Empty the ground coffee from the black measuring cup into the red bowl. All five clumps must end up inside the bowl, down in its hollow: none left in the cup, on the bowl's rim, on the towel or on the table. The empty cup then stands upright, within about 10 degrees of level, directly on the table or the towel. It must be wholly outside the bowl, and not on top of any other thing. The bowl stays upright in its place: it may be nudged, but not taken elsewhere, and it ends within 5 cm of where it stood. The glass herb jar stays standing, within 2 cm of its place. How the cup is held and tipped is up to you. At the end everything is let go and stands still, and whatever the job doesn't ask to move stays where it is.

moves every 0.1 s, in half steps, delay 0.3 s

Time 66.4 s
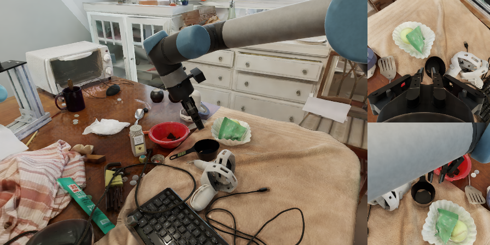C531 R511603418541591490514483402021

R499492502
R499492502
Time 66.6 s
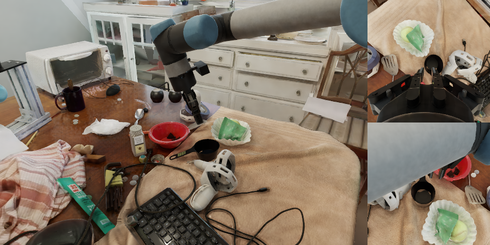C531 R510599417535593490514484402021

R500494500
hold
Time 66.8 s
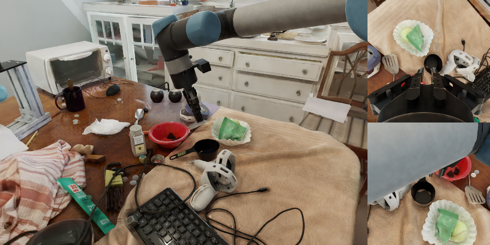C531 R510597417533594489514484402021

hold
hold
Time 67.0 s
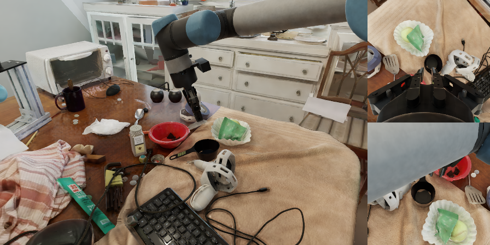C531 R510597417533594489514484402021

hold
hold
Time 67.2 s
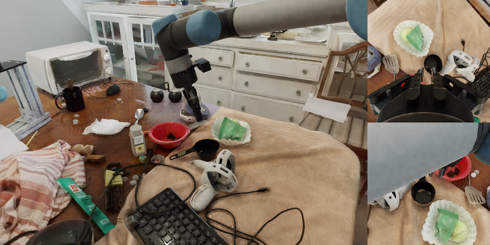C531 R510597417533594489514484402021

hold
hold
